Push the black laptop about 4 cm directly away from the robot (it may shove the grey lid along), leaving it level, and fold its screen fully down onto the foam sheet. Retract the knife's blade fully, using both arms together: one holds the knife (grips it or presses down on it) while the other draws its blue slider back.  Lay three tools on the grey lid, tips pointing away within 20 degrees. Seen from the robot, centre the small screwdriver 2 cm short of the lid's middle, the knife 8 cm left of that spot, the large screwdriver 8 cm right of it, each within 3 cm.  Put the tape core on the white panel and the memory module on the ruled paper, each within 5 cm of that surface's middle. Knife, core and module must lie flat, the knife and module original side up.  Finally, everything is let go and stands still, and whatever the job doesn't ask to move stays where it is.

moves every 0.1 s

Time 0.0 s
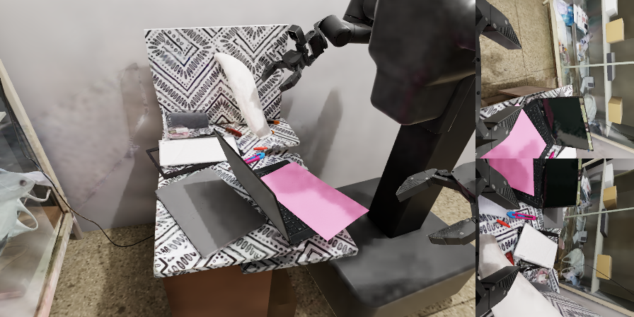C535 R526604515431557455445499584108e657555552 L583610353420560493492500600108e705564402

R507511492500500495482 L492507505501500498486
R514522483499499490482 L485514510501500496486
R516523477498498489484e486492523 L479513514501500497488e496506471
R515523478498499489474e482492526 L479513515502500497481e495505468
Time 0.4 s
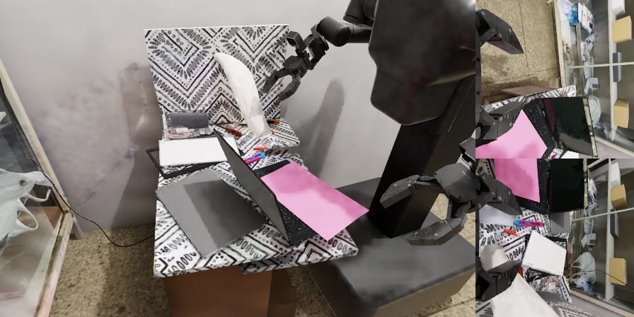C535 R531612509439565454445507583089e653555557 L578616356423564493490499599093e703567395

R519527479499498488480 L481516517502501495486
R517526479499498488485 L481515515502501496489
R516524478499499489476e478511514 L479513515502501497482
R514524478499499489480e476513513 L479515514502500497486
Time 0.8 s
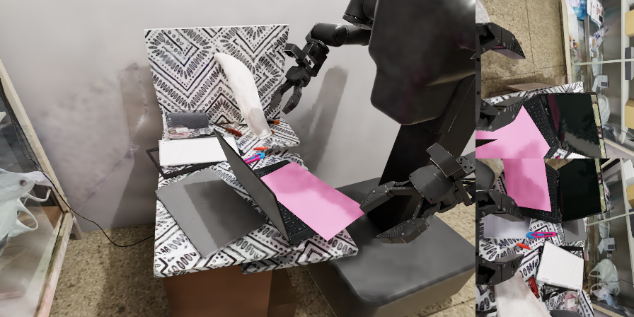C535 R538622501451574453447517583064e645558562 L571623361428569494490498599075e697574387

R517526479499498488485 L479514514502500497489e479520481
R514524479499498489476 L480514515502500496482e476520482
R515524478498499489480 L480516513501500496485
R514524479498499489485 L479515514502500497489
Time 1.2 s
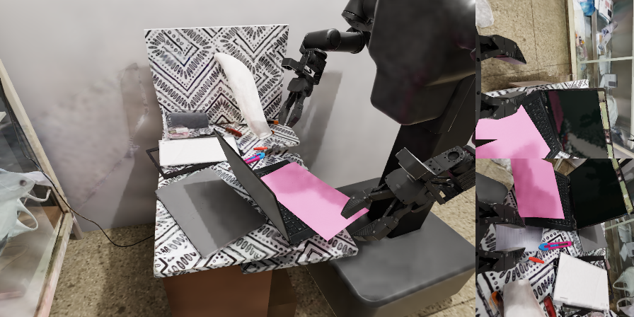C535 R545633493465580451449527581039e637566563 L563629366432573495489496599056e688583381

R514524479498499489476 L480515514502500496482
R514525478499499489480e478522495 L479515514502500496485
R514524478499499489485e478520495 L479514514502500497489
R514525479498499489483 L479515515502500496483
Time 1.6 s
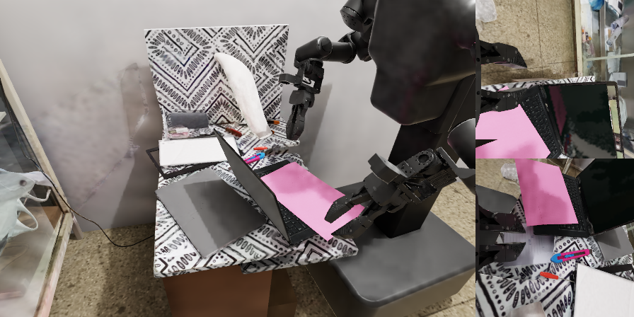C535 R552643485479584450453536581017e629575560 L556636371437577496488495599040e676591380

R513526479498499489487 L478516515502500495485e466517496
R512524481499499491492 L479513514502500497489e470513495
R504522484499500495494e484507500 L480516512502500496482
R500521487e487502505 L480517514502500495485
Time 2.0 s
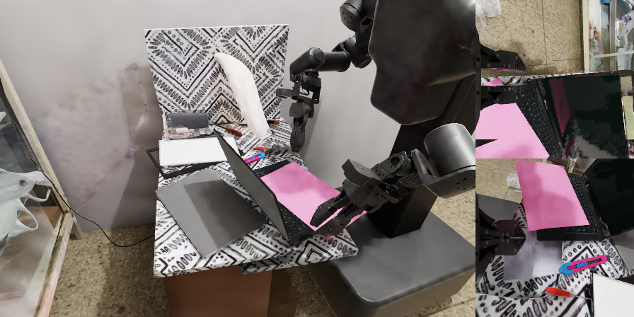C535 R555652478487585449457542580000e624580557 L549643376442582498487493599021e665597380

R501520491 L480513513502500497489
R502511494 L488507508e487502493
R500508495 L492507506501500498485e490500490
R498509496 L492508504500500497486
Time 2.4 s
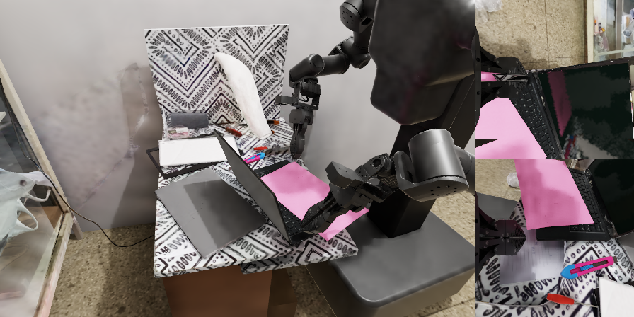C535 R555657476488585449457542580000e622581557 L544646379445583499486492599004e657599379

R499510496 L490507505500500498492
R499508496 L492506506
R500506497 L494505504501500499500e494498490
R499504498 L495503503e495497486
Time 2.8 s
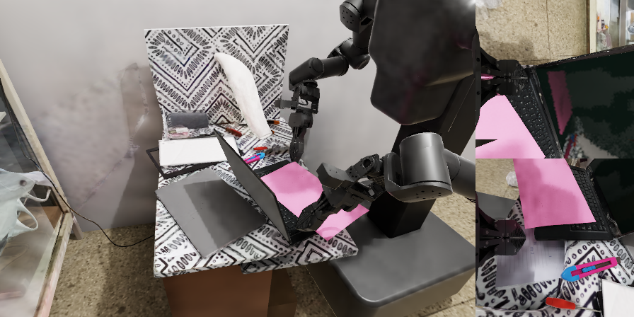C535 R554660475488585449457542580000e621582556 L541648381446584500486491599000e654599378

R499505498 L496504499
R499505498 L496504503500500499500
R500505498 L496504503
R499504498 L495503503500500499500e493498489
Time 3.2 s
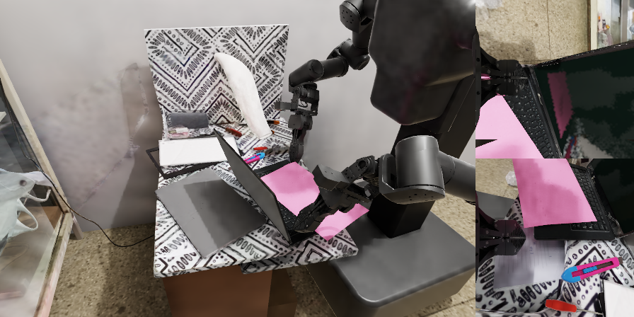C535 R554662474488585449457542580000e620583556 L539650382447585500486491599000e652599376

R499503499 L497502502e496497488
hold
hold
hold
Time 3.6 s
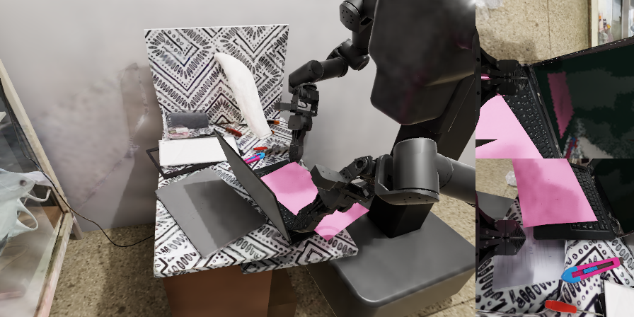C535 R554662474488585449457542580000e620583555 L539650382448585499486492599000e651598374

hold
R497500497 L495502498
R494500494 L491504496
R492500492 L489505494
R492500492500501499500 L489505495500501500500e491495485
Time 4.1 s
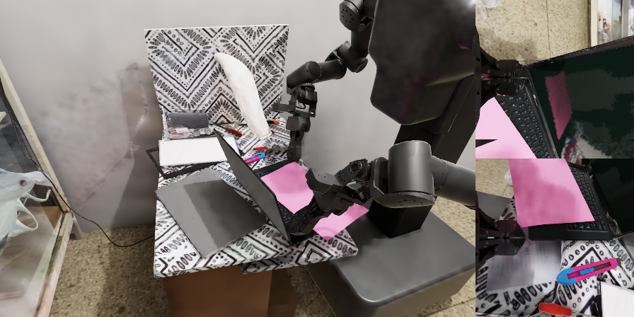C535 R552662472488585449457542580000e618585554 L536652381448585500486491599000e649598372

R493499494 L491502496e492495485
R494498496 L494500496
R494498498 L492496496
R492498497 L489493495
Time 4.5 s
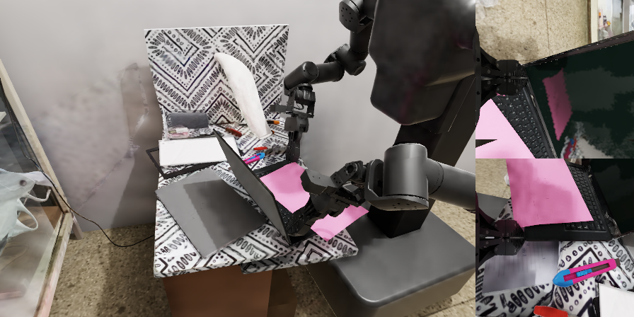C535 R550662471489586449458542580000e616587551 L533652381448586501487491599000e646597369

R490497497 L488493494
R489497496 L488493494e490495489
R489497496e490501502 L489494494e490494487
R488497496e489500503 L489495493
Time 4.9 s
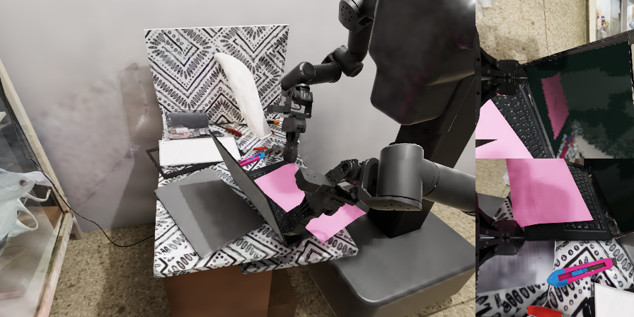C535 R548662470490586450458542580000e613588551 L530650380448586501487491599000e642596366

R488498496 L489496494
R489498496 L489496494
R489497496 L489496494
R489497496 L489496495e490495490
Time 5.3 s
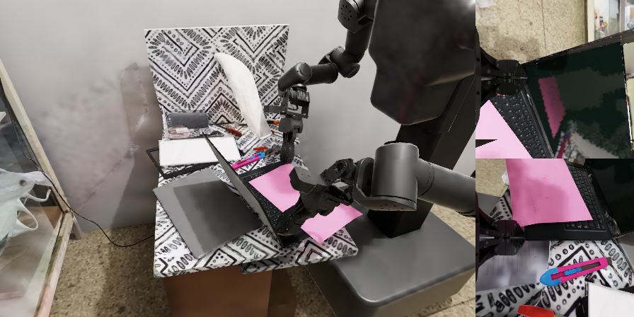C535 R544662469489586450458542580000e610589550 L526648378448585501487491599000e639596365

R490498495 L490496495e491494489
R491498495 L491497495
R492497496e492499503 L492497495
R492497496e492498505 L493497495
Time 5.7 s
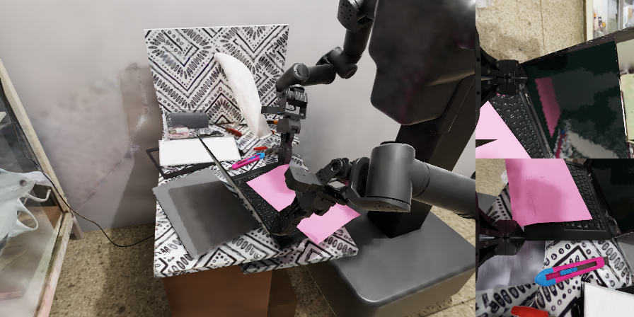C535 R543662468489586450458542580000e607590550 L524648378448585501487491599000e636594363

R492497497 L493497496
R492497496 L493497496e494495492
R493497497 L495498497e496495491
R495497497 L497499497
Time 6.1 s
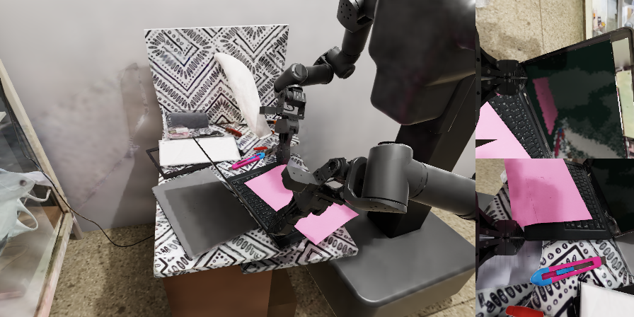C535 R541662467489586450458542580000e605590550 L522647377448585501487491599000e634593360

R497497498 L498499498
R497497498 L498499497
R497497498 L498499497
R497497498 L498499498
R498498498 L499499498
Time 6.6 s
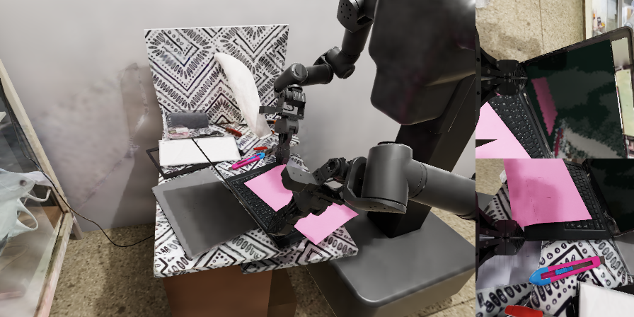C535 R540662467489586450458542581000e605590550 L522647377448585501487491599000e634593360

R499498498 L499499498
R499498498
R499499498
hold
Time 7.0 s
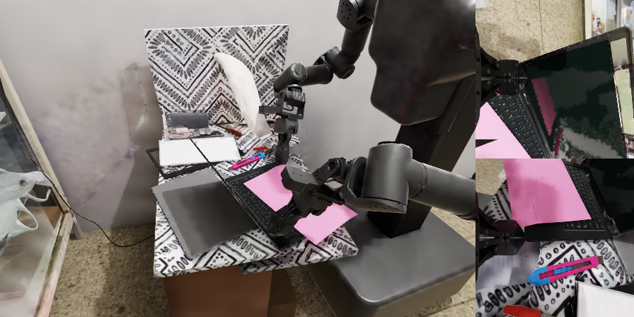C535 R540662467488586450458542581000e605590550 L521647376448585500487492599000e634593360

hold
hold
R504496506 L504486503
R508492514 L508472506500502500500
R506495514 L505477508
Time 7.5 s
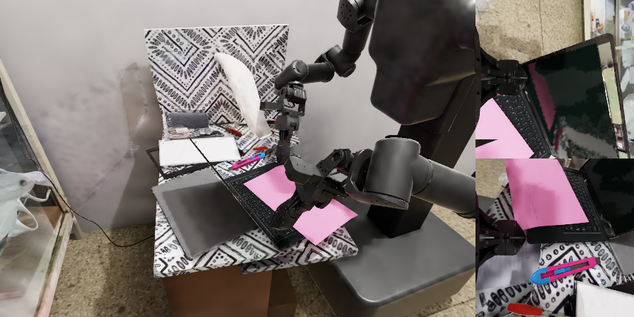C535 R540659468488584447458544579000e606589551 L523641377448586500487492599000e634593360

R501484518 L491470502499507502500
R496467520 L481457502497514503500e472474469
R488470520503500503514e488487519 L476453498496514504500e471467463
R486483515504499505508e487485521 L481463498496511502500
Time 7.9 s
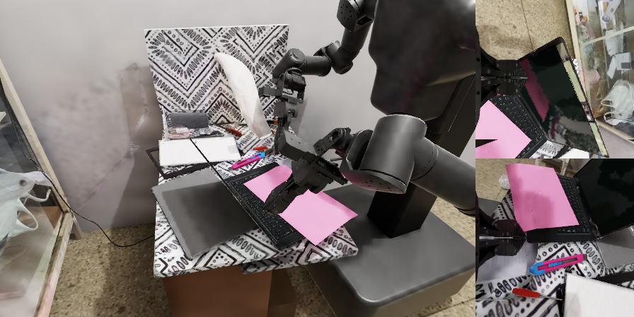C535 R538647473486584448457542580004e604586556 L516625377445583505503496600000e625584350

R492491513505498504506 L485469502498511501500
R496495509503499502500 L490479501499507501500e487477481
R493499507503499504508 L488479498498507501500e487473480
R490502507505499506508e494494508 L486478500498511500500
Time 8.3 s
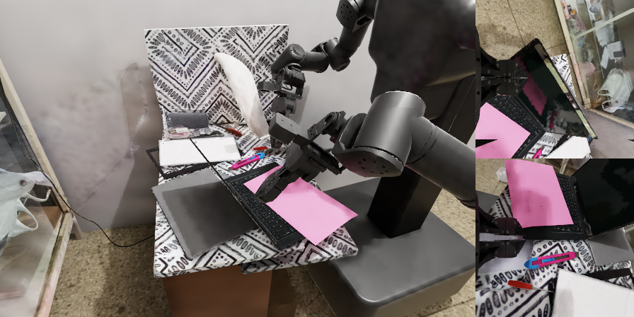C535 R535644474483585450454538580008e602584558 L512616377445583510513497599000e619576344

R489503506506499507507e493494508 L480469499497511502500
R495505506505498504500 L488481499498506501500
R495504505504498504510 L485485500499507500500e485471488
R489503506505499506509 L479486500499511498500e478461487
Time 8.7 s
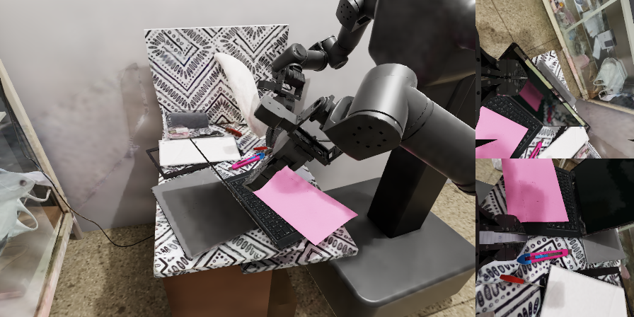C535 R530644475475585453450530581018e600582560 L504606377445582516527499596000e610565340

R488502505505499507507 L471478494498511499500
R493503505504499504500 L483487498499507499500
R494503504504499504510 L482490499499507499500
R490503505505499506510 L476491500499510498500e477468502
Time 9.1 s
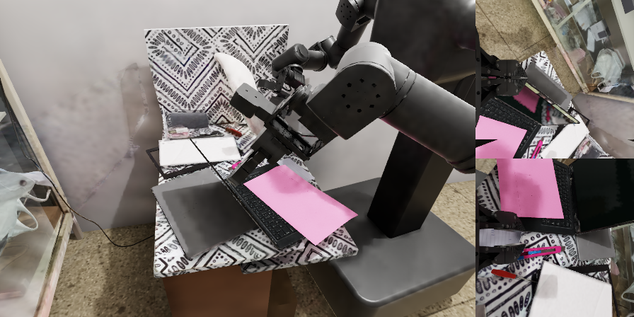C535 R525643475469584456447522582027e599582560 L494600375448583522539500592000e602554339

R489502505505498507508 L469484498499510498500e473463505
R494503505504498505500 L481491497499506498500
R493503505504499505510 L484501498
R492504505505499505509 L484508499
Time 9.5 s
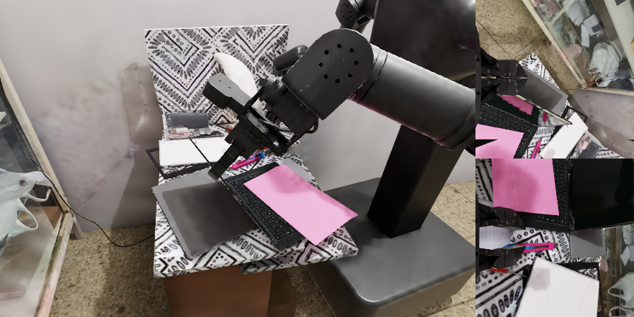C535 R521642475462583458444516582034e599582561 L486596373450583525545501589000e595545341

R493504505505499504507 L484507501500501499500
R493503505504499504500 L487505499
R495503506503500503500 L491505500
R496503505503499503510 L493505501
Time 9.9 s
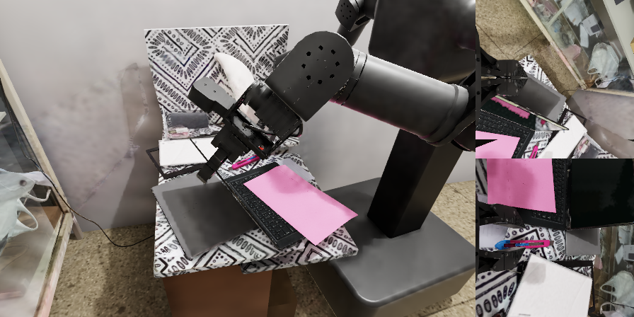C535 R518642475457581460443509581042e597582561 L479598373451583525546501589000e590543344

R495504506504499504510 L494504501500501499500
R495504506504499503508 L495504501
R497504505504500502500 L495504501
R496504505504500503500 L497504502
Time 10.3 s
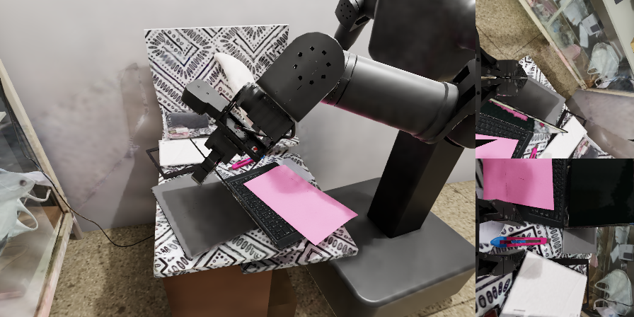C535 R515642475454580462442504581050e597581561 L477599373451584525546501589000e588543346

R496504505503500503500 L499503502
R496504505503499503500 L501502502
R498505506503499501500 L501502502
R501505506 L501502503
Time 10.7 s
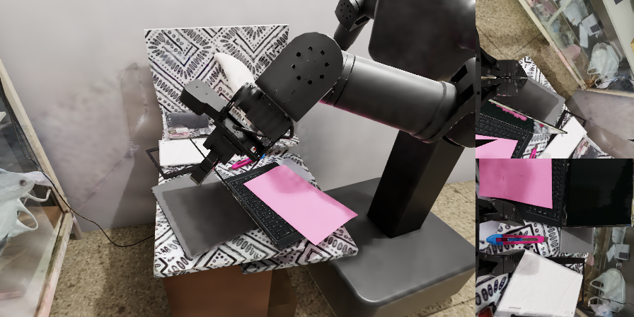C535 R514641475451579463441501580050e596581561 L476599372451584525546501589000e587543346

R501505506 L501502503
R501505507 L501502502
R501505507 L501502501
R501505507
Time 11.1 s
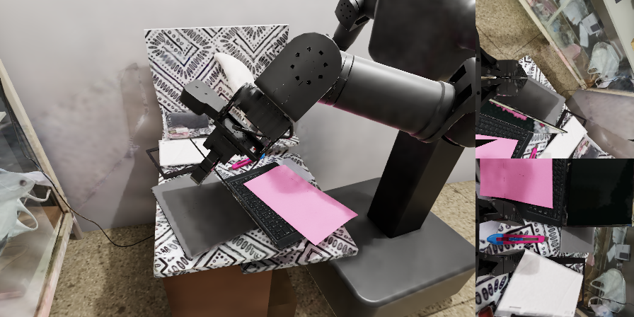C535 R514642475452579463441501580050e596581561 L476599373451584525547501589000e587543346

R501504505
R500503503
R500502502
hold
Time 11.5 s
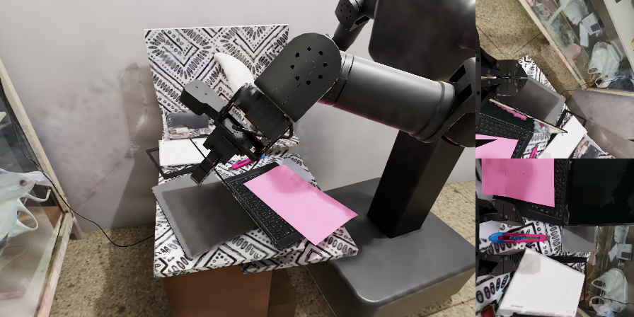C535 R514643476452580464441501581050e596581562 L476599373451584525547501589000e587543347

hold
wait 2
R499514499500500500496 L500507501
R497529498 L500513502
R497533495 L500518502
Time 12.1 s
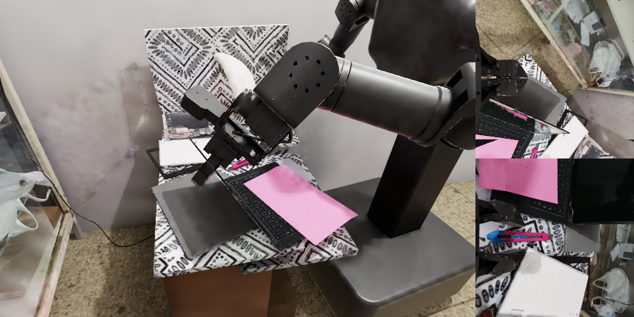C535 R513648476451580465441500581048e596581561 L477602374452584525547500588000e587544347

R494528492 L499518501
R493519491 L499518501
R493513492 L499517501
R495505495499501500465 L499517502
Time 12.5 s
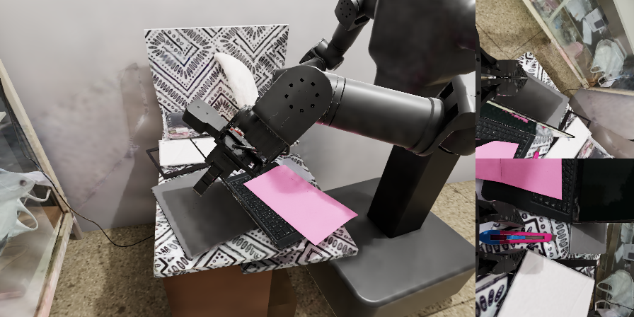C535 R511657474452580465441500581043e594584558 L476609375452584525547500588000e588548347

R498501497499501500465 L499517501
R497490498500501500474 L512508508
R495480498500501500487 L525498513
R493477496499501501487 L525492515
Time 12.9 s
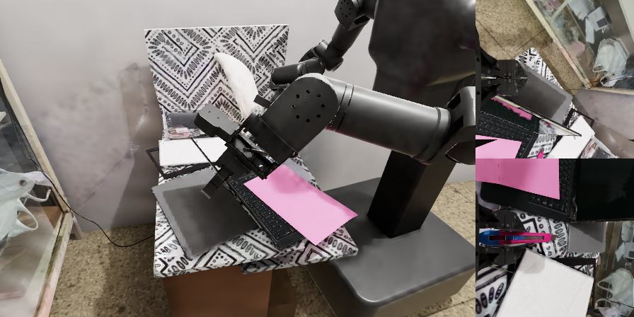C535 R510654474452581466442500581027e593585556 L482612378451584524546501589000e592551345

R481478496499506501487 L526491516
R472480495499510501490 L530491519
R469480493498509502490 L529492518
R473483494498508501490 L530495518
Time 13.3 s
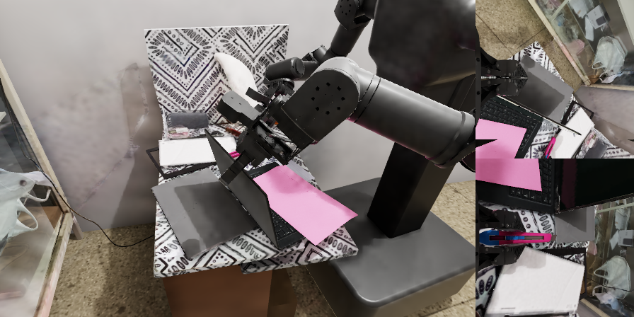C535 R501647473448580472452499587027e590589549 L492608383451584524546501589000e598554341

R474484495499508500490e490515470 L532497519
R477486495499507500490e491513472 L529499518
R483488495498505501490 L530500517
R488492496498504501490 L532499517
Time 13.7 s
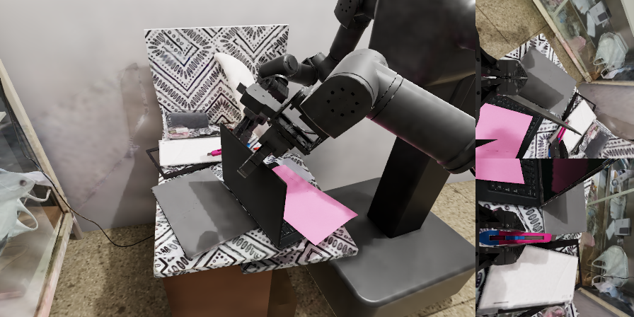C535 R494643472445580476459499591027e587593541 L502607389451584525546501589000e603557340

R491494497499503500490 L529500516
R495496497 L528502516
R497497498 L531503517e518499491
R499499499 L529504516e517495489
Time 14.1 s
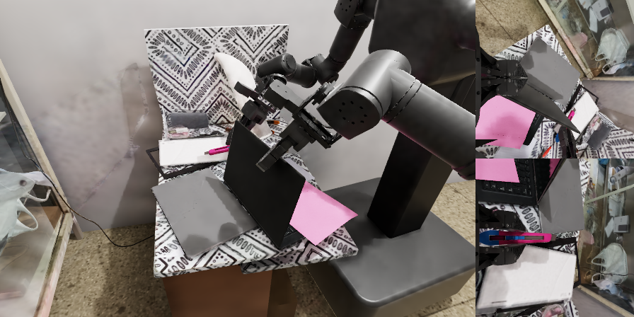C535 R492642472445580477461500592027e586594538 L515607397451584525546500589000e610560338

L528507514
L530509517
L529510516
L526513515
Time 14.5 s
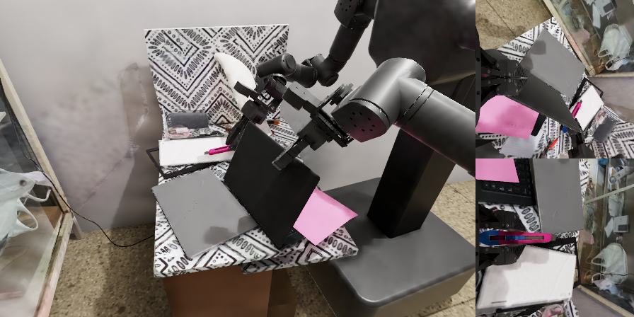C535 R492642472445580477461500592027e586594538 L525611403451584525546501589000e617562336

L526517515
L525517515
Re497498504 L522522513
Re497497504 L519527512
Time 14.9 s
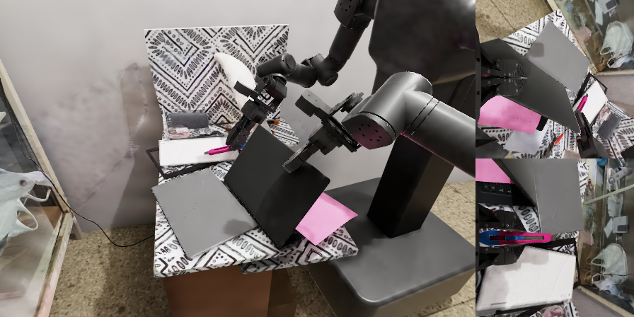C535 R492642471445580476461501592027e586594539 L533618408451583525546501589000e623565336

L519527512
L515529512
L510532511
L511528511
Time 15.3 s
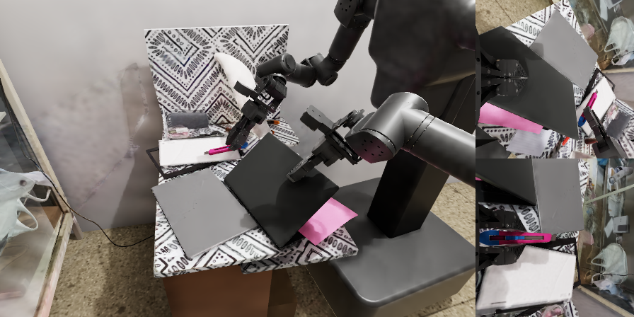C535 R492642471445580476461500592027e585593539 L538630412451584525546501589000e627569338

L505529508
L496533505
L497532505
L492528505
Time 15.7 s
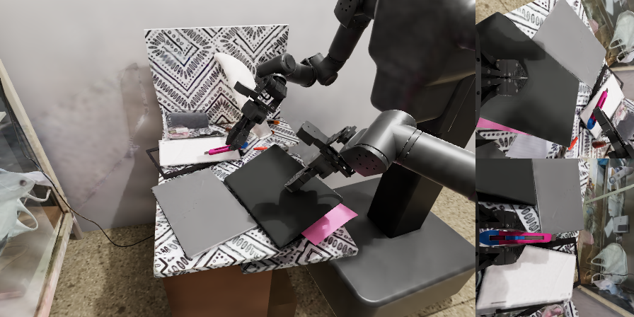C535 R492642472445580477461500592027e585593539 L537641414451584525547500588000e627574341

L483525504
L479523503
L477521502
L485516500e493510511
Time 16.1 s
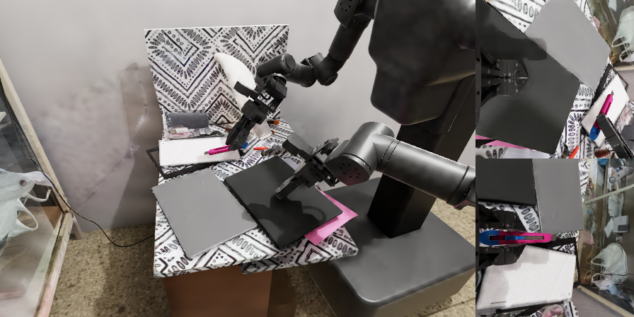C535 R492642472445580477461500592027e585593540 L529650416452584526547500588000e622578345

L494512498e500507507
L500506498
L500502498
L499493498
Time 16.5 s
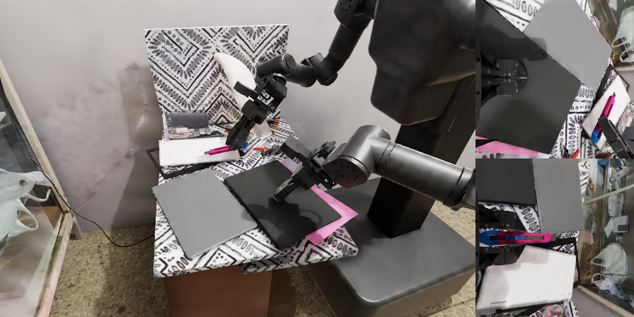C535 R492642472445580477461500592027e585593540 L529652416452584525547500588000e622580347

L498485498
L496481498
L494482498
L496486497
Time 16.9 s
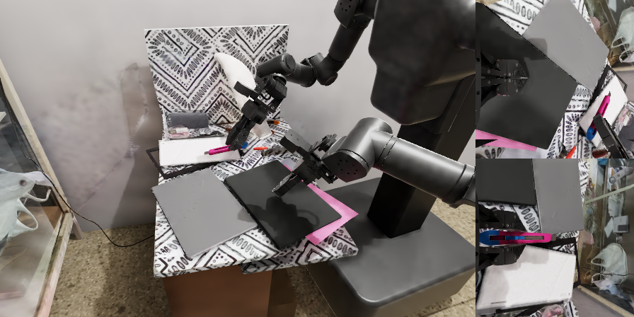C535 R492642472445580477461500592027e585593540 L528647416452584525547500588000e621579346

L496489498
L496491498
L497492498
L497491498
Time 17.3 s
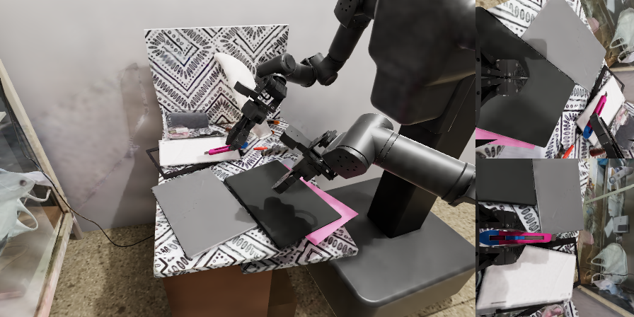C535 R492642472445580477461500592027e585593540 L528644416452584525547500588000e620578346

L497491498
L497491498
L497493498
L497495498
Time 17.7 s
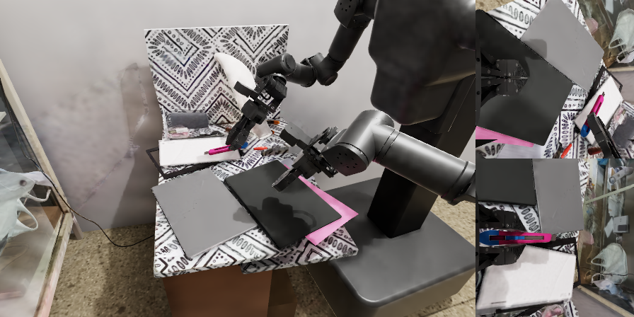C535 R492642472445580477461500592027e585593540 L528642416452584525547500588000e620578346

L498497498
L498497499
L498498499
L498498498
L499498499
L499499499
hold
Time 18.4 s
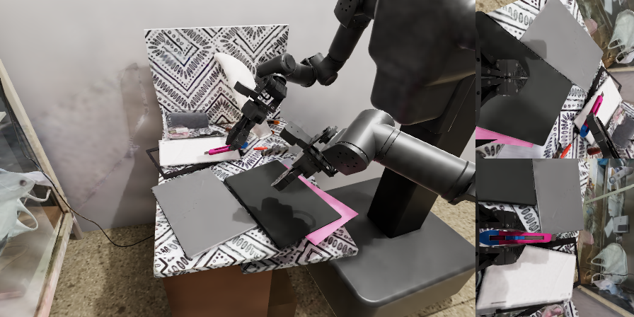C535 R492642472445580477461500592027e585594539 L527641415452584525547500588000e620577345

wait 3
R500500485 L496497486
R499499470500499500490 L492494472
R500499459 L487493462
R498498474500498500490 L491495475
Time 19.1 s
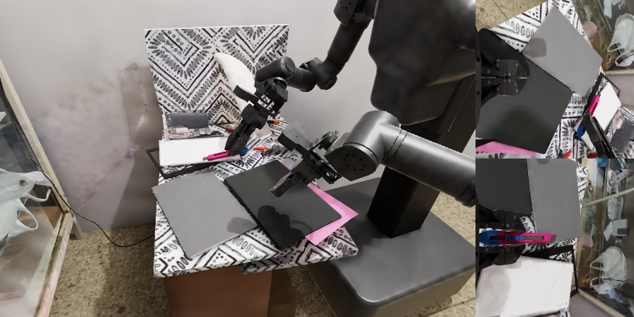C535 R491642461445580476460500592027e582595531 L525639406452584525547500588000e621573341

R499499473 L492496476
R498499469500498500490 L491495473
R500499459e486501478 L488494464
R499499475 L492496477
